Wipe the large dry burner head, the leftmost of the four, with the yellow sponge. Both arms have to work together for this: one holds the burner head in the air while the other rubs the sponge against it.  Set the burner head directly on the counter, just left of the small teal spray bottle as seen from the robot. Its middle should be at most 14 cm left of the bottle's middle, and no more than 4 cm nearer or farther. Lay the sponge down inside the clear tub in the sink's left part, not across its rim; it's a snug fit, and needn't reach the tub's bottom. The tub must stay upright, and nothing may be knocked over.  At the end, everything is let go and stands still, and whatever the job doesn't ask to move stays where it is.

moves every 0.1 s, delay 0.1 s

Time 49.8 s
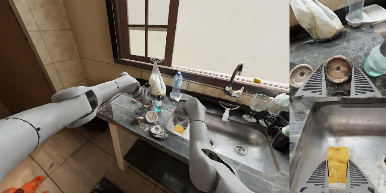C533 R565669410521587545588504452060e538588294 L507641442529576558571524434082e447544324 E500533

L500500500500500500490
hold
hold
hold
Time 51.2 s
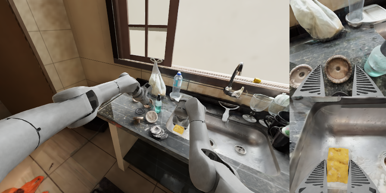C533 R565668410521587544588503452070e537589293 L507640442529576559570525433095e446544324 E500533

R501467499507501497514 L490469488
R500465497513501494514 L487468489501500499500
R502472490514501493509 L484470487503501497500
R505474488514501493500 L480474485504501496500
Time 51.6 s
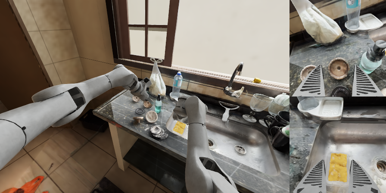C533 R565654409526580554588503453082e534592286 L505627438531574560570524433095e433543322 E500533

R506474488515502492500 L477479482504501496500
R507473489515502492500 L476481481505501495500
R507473489514501493500 L476482481505502494500e455515472
R507472490514501492500 L477482482506502494500
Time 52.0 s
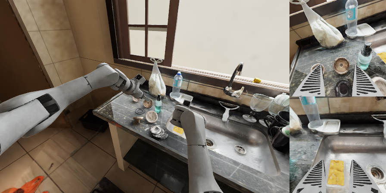C533 R566642406535563569588503452083e534601268 L498616432538566564571524434095e415546315 E500533

R505484493509501495500 L485493487503501497500
R503498497503501499500 L493502493
hold
hold
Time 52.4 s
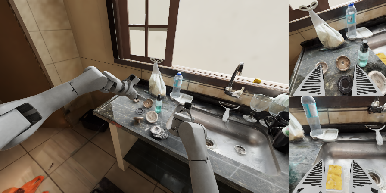C533 R568636403539554574587503452083e536605259 L493613428541562566571524434095e406549308 E500533

hold
hold
hold
hold
hold
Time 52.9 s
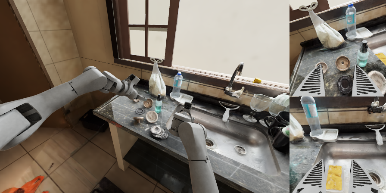C533 R568636403540554574587503451083e536605259 L493613428541562566571524434095e406549308 E500533

hold
hold
hold
hold
